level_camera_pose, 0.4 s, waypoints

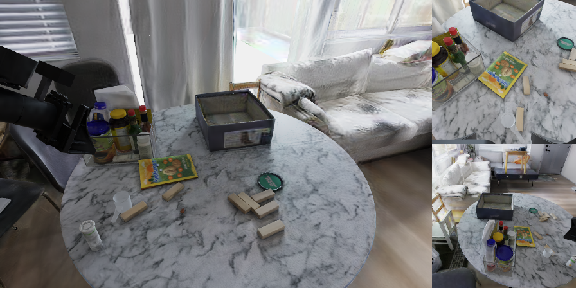R -311 329 458, 45 65 61, 81 0 -59, 74. Camera 583, 0 58 82, 100 -1 0
R422582364545565561581500441074

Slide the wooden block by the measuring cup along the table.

R427590369541573554580500439065
